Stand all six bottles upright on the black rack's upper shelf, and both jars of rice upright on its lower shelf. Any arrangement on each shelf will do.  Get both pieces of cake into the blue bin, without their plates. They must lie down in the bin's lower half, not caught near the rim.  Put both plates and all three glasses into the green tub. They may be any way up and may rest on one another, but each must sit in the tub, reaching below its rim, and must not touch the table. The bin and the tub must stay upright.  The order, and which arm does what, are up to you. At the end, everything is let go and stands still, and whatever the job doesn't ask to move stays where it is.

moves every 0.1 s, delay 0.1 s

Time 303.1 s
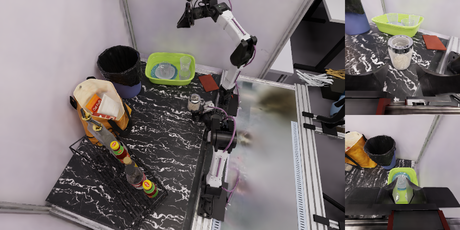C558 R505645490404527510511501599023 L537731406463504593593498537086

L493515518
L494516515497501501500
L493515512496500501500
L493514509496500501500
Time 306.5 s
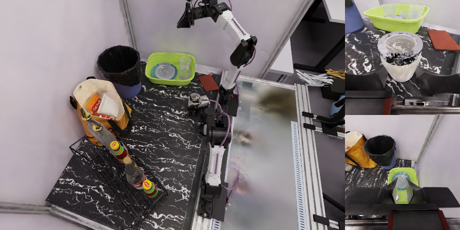C558 R505645490404527510511501599023 L533735416464512592593503536079

L500459500508498499490
L500467500508498499490
L500470500508498499490
L500467500509498500490
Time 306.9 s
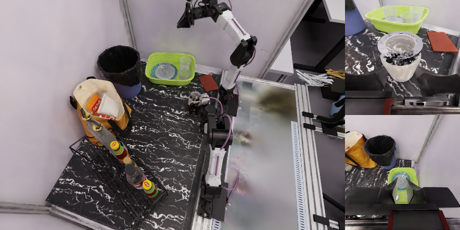C558 R505645490404527510511501599023 L533734415464514592593504536079

L500465501510498499490
L499466501510498499490
L498472500509498499490
L499484500506499500490
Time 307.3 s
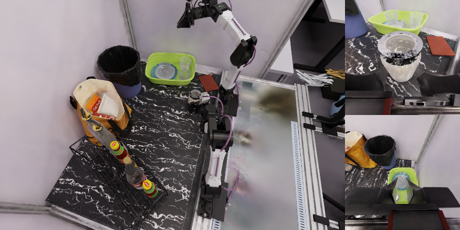C558 R505645490404527510511501599023 L532726416463508592593501538079

L499498499
L500506499
L501508499
L501507500
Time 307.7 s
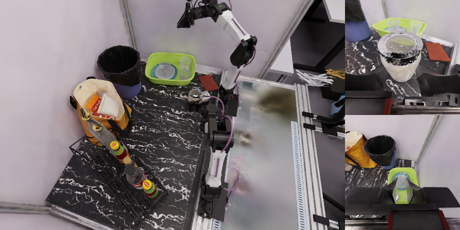C558 R505645490404527510511501599023 L532723416462505592592499538079

L501507500
L501507500
L501507500
L501507500
L501506500
L501506500
L496502494498497500490
L490498489498493500490
L481494478498488499490
L472486470499483499490
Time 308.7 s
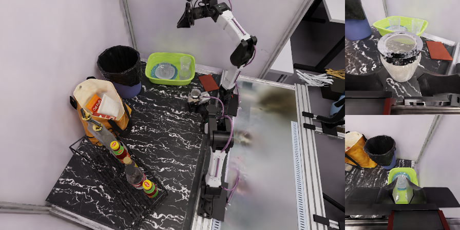C558 R505645490404527510511501599023 L531726413459507591591501541079

L473480471501484499490
L469472470503482498490
L467471469504481498490
L464476466503480497490
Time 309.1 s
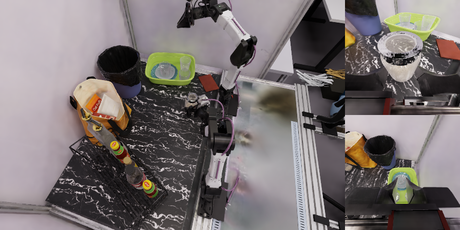C558 R505645490404527510511501599023 L525724405447508585585502553079

L461481462502479497490
L460484460501478497490
L464487462501479497490
L464488461501478498490
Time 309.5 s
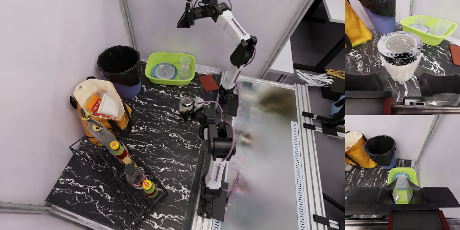C558 R505645490404527510511501599023 L515721395433509574574501567079

L464490459501478498490
L467492461500479498490
L466493459500478498490
L466493458500477498490
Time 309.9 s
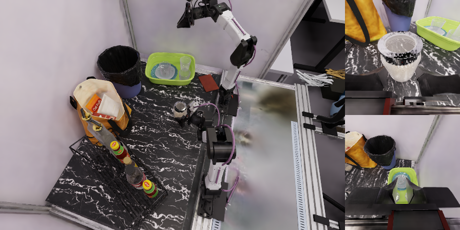C558 R505645490404527510511501599023 L506719385421509561561500579079

L471495461500480499490
L470497458499479499490
L469498456499478499490
L473498460499479499490
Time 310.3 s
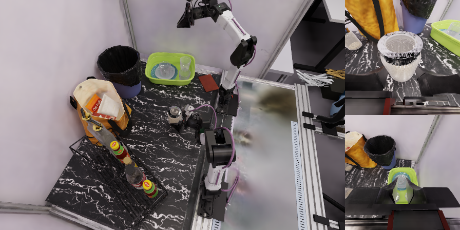C558 R505645490404527510511501599023 L497719374411509544544499590079

L472498457499478500490
L472500455498477500490
L475501458498480500490
L474501455498478500490
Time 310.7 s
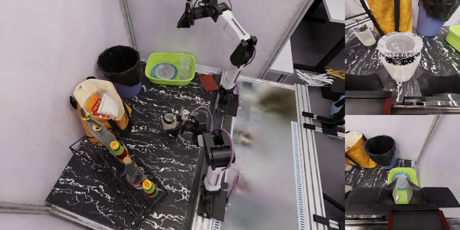C558 R505645490404527510511501599023 L489720365404509528528499596079

L474501453498477500490
L477501457498479500490
L476502454497478501490
L476503452496478501490
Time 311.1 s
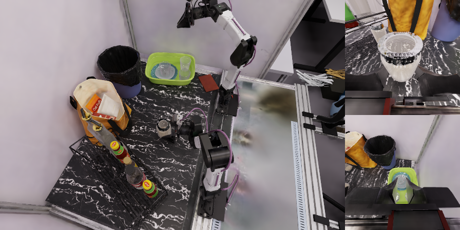C558 R505645490404527510511501599023 L483720356401508513513499599079

L479503456496480501490
L478504454496478501490
L478506452496477501490
L481507456495479500490
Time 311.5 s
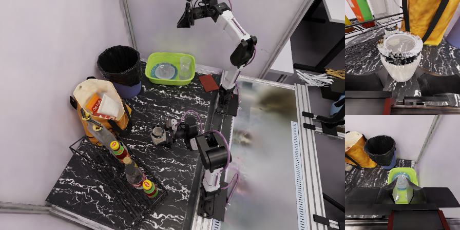C558 R505645490404527510511501599023 L475720346400507495495498600079

L479510453494478500490
L480513453493478500490
L484512461493482499490
L485514464494482499490
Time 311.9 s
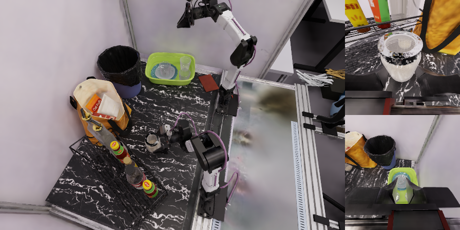C558 R505645490404527510511501599023 L467722334403506476476498597079

L487512469495484500490
L490510475495486500490
L489512478495487499490
L491510485497490500490
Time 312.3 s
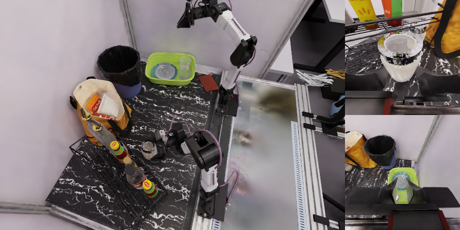C558 R505645490404527510511501599023 L464726328406506467467500595079

L493507489497491500490
L494511488495493499490
L495510490496494500490
L494509491496494500490
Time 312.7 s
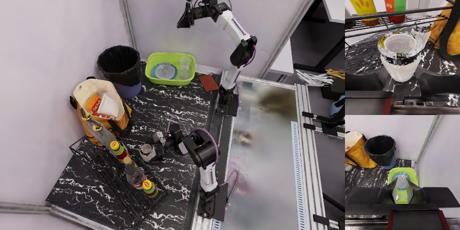C558 R505645490404527510511501599023 L462729327407506464464498593079

L495508491496495500490
L497505492495496499490
L496504492495496499490
L496507492495496498490
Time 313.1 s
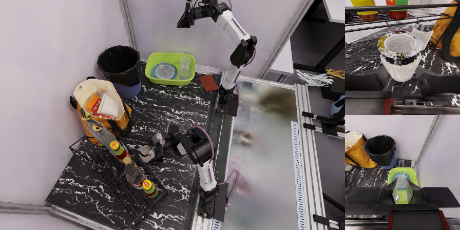C558 R505645490404527510511501599023 L461730327407505463463496593079

L496509491494496498490
L498508492494497497490
L498505494495497497490
L499503495495498497490
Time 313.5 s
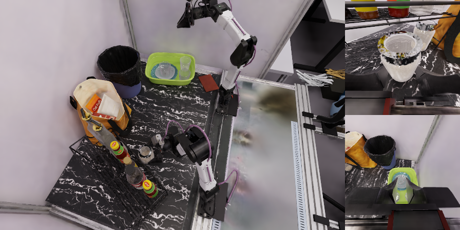C558 R505645490404527510511501599023 L460732326408505462462497592079

L499503495495498497490
L499502495495498498490
L499502496495498498490
L500501497496498498490
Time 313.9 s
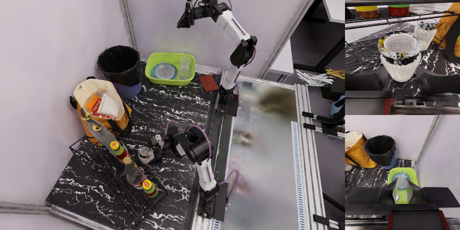C558 R505645490404527510511501599023 L460732325408505462461499592079

L500502498497498499490
L501502498497499499490
L501501497
L501501497
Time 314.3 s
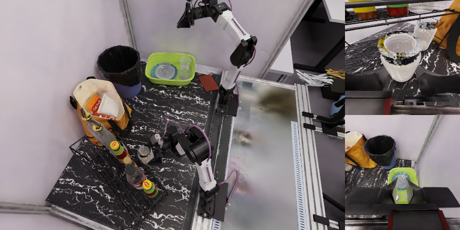C558 R505645490404527510511501599023 L460732325408506461461501592079

L501501497
L501501498
L501500498
hold
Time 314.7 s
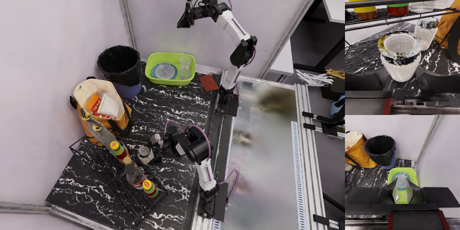C558 R506645490404527510511501599023 L460732325408505461461502592079

hold
hold
hold
L501501499
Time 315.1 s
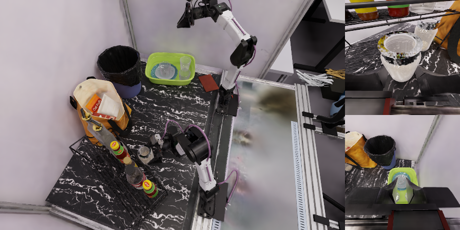C558 R506645490404527510511501599023 L460732325408505460460501592079

L500505498
L499508498
L497508497
L495506497
L494502498
L493500500
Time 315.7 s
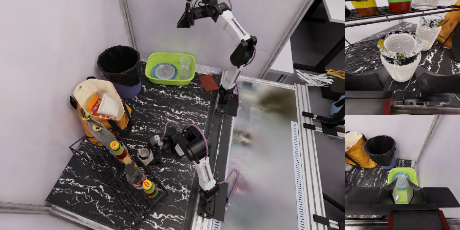C558 R506645490404527510511501599023 L459734323409504458459502591079

L493501501
L492502502
L491502503500503499490
L491502505500504499490
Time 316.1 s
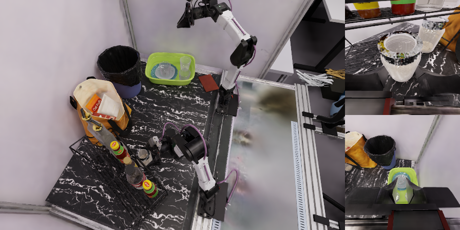C558 R506645490404527510511501599023 L457734321410504457457502590079

L491499506501504499490
L491497508501505499490
L492496509502505500490
L493496510502505500490
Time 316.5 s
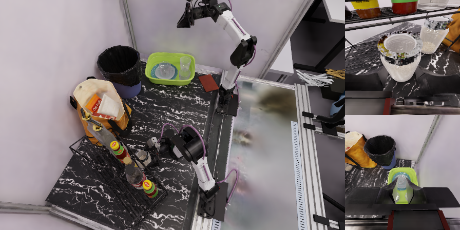C558 R506645490404527510511501599023 L456734320410504456456503590079

L493496510502505500490
L494497510502505500490
L494497510502505500490
L494496510502505500490
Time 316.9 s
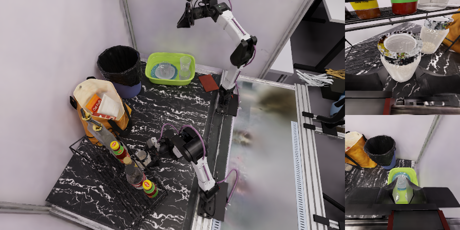C558 R506645490404527510511501599023 L456734320410504456457503590079

L495497510502504500490
L496497508502504500490
L497497506
L499497503
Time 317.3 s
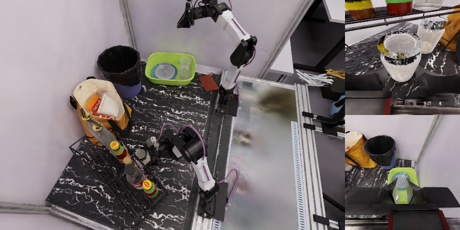C558 R506645490404527510511501599023 L455734322409505460460502592079

L500497502
L500497500
L500497500
L500497500
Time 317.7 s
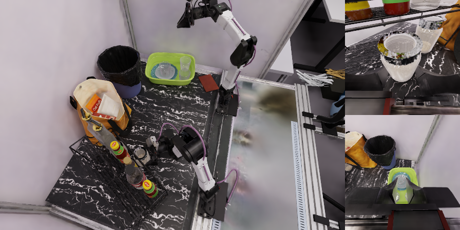C558 R506645490404527510511501599023 L455734322408506461461503592079

L500498500
L500498500
L500498500
L500498499
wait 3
L498499498
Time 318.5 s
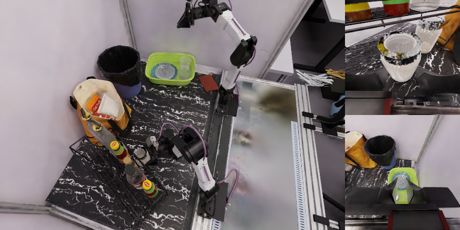C558 R506645490404527510511501599023 L455733323408506461461502592079

L496499497
L491499496
L487500494
L485501494
L484503495498501499490
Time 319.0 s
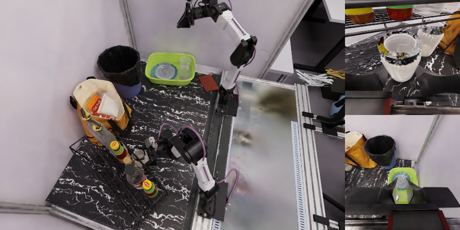C558 R506645490404527510511501599023 L451732320409505458458498591079

L485506497496502498490
L484508498496503497490
L484510498495504496490
L484513497495504496490
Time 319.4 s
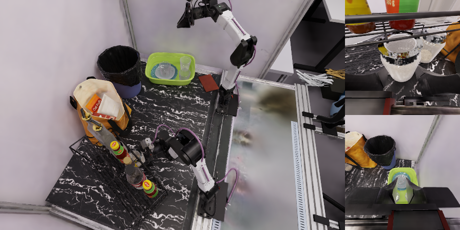C558 R506645490404527510511501599023 L447730319410504457457497590079

L485513498495504496490
L486513499495504496490
L489513500495504496490
L490514500495504496490
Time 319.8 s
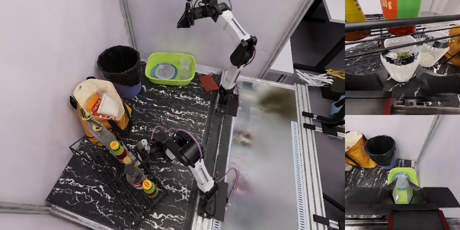C558 R506645490404527510511501599023 L443730317410505457457497590079

L490514500496504497490
L489515499496504497490
L491515500496504497490
L494514501495504496490
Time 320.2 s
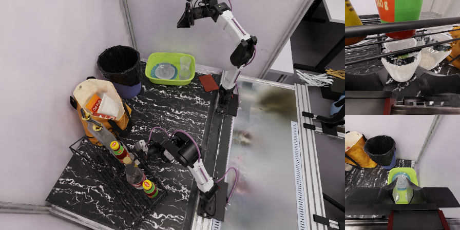C558 R506645490404527510511501599023 L441731316410504457457497590079

L496513503496504496490
L497513502496503497490
L497513502496503497490
L497513502496503497490
L498512501496503497490
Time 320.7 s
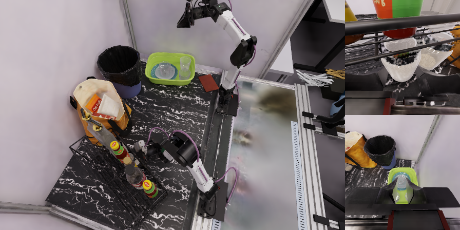C558 R506645490404527510511501599023 L440732317409505459458499591079

L499507501497502498490
L500502501
hold
hold
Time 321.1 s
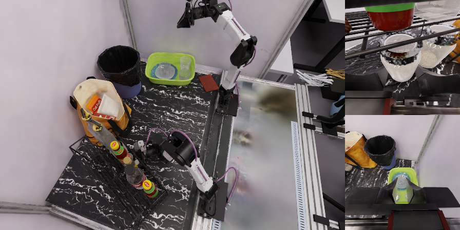C558 R506645490404527510511501599023 L440734317408505460460502592079

hold
L501501500500500500514
L501501500500500500508
L501501500500500499508
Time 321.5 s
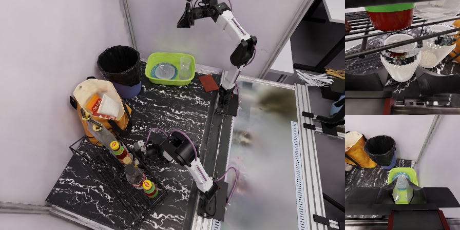C558 R506645490404527510511501599023 L439733317408505460460500592085

L501502499
L502504499
L502503499
L501502499
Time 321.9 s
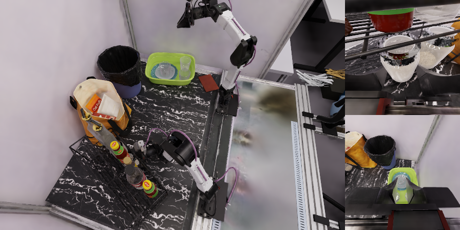C558 R506645490404527510511501599023 L440734317408505460460501592085

L508501502
L514500504
L526496508
L538493511
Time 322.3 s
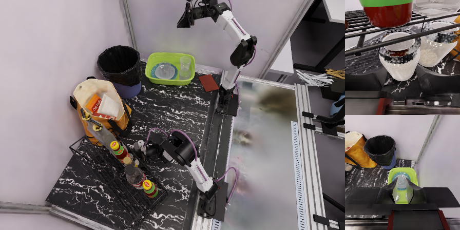C558 R506645490404527510511501599023 L441735318408506461461503592085

L546484511
L546475509502497502500
L539473502501495502500
L532475497500494501500
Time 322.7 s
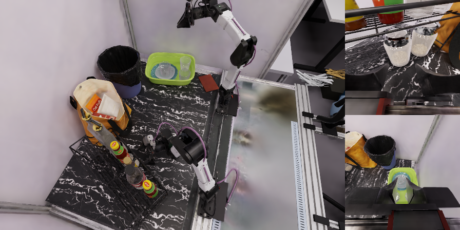C558 R506645490404527510511501599023 L454728325407506465464500593085

L524484492498494500500
L519492490497495498500
L515496490496496498500
L513498491496496498500
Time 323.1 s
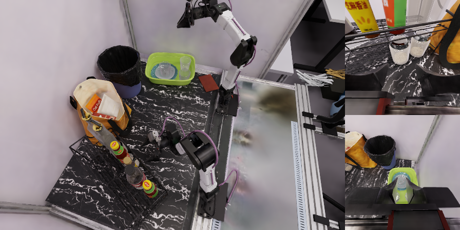C558 R506645490404527510511501599023 L458723326408506462462500593085

L512496492497497499500
L511495494498497500500
L508494494499497501500
L507495494499497501500
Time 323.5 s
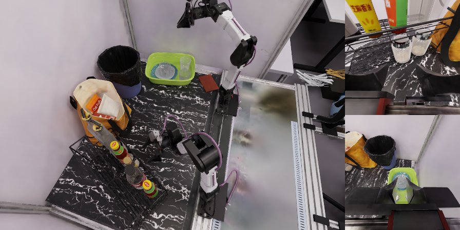C558 R506645490404527510511501599023 L460722325408506462462502592085

L505497495500497501500
L505497495500497501500
L505496496500497502500
L504495496500497502500
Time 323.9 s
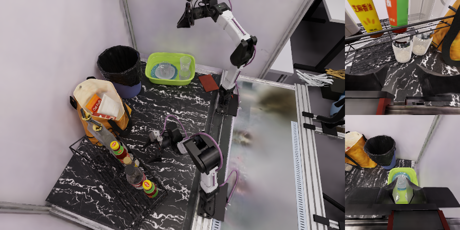C558 R506645490404527510511501599023 L460722325408507461461503592085

L503495497501498502500
L502496497
L501497498
hold
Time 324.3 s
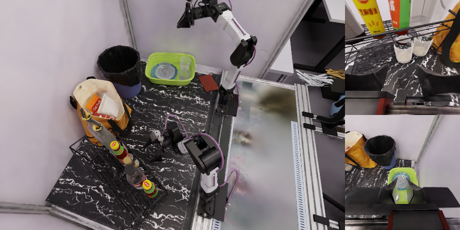C558 R506645490404527510511501599023 L461721324409505460460502591085

L501502499
L501503500
L501503500
L501503499
L501503499
L500502499
hold
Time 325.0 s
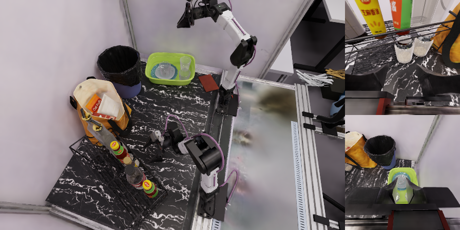C558 R506645490404527510511501599023 L461721324409505460460502591085

hold
hold
hold
hold
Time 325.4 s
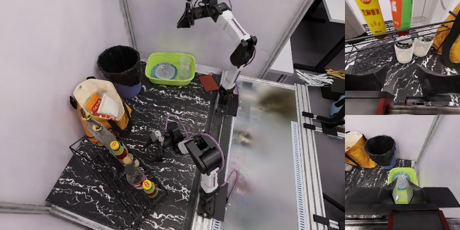C558 R506645490404527510511501599023 L461721324409505460460501591085

hold
hold
hold
hold
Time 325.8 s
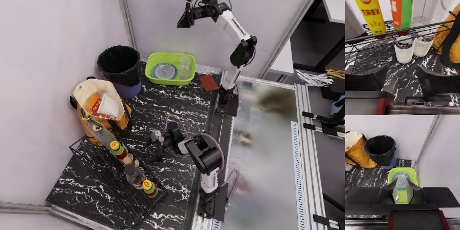C558 R506645490404527510511501599023 L461721324409505460460501591085

hold
hold
hold
hold
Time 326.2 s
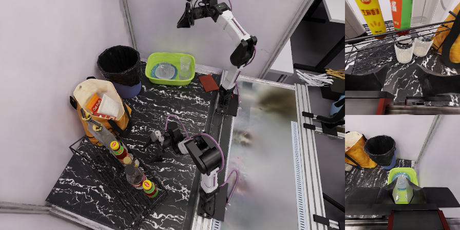C558 R506645490404527510511501599023 L461721324409505460460501591085

done
